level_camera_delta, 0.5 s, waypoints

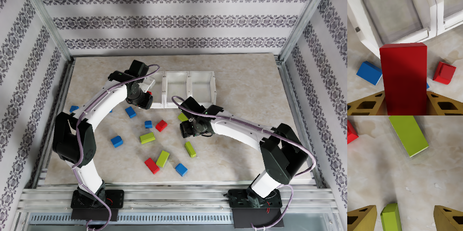R 70 872 427, -14 94 31, 96 5 29, 53. L -137 818 530, 13 95 29, 91 1 -42, 32. Camera 960, -1 87 49, 100 1 0

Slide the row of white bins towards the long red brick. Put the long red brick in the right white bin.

R490501442501483506501 L653507583541566510468
